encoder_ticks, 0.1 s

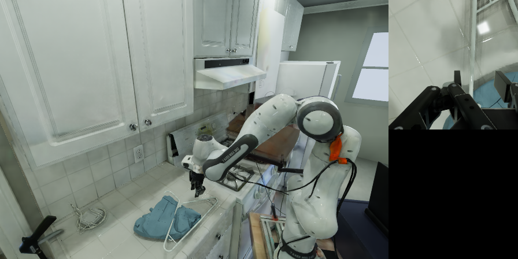R joints -3 -8 -19 -148 -10 150 -47, 448 -180 109, 15 -10 -98, -56 81 -17, 47. Camera 329 567 777, 15 -91 -38, -99 -16 0
2015,1952,1833,369,1930,3759,1509,47

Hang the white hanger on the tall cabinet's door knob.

2021,2012,1826,364,1958,3820,1493,40
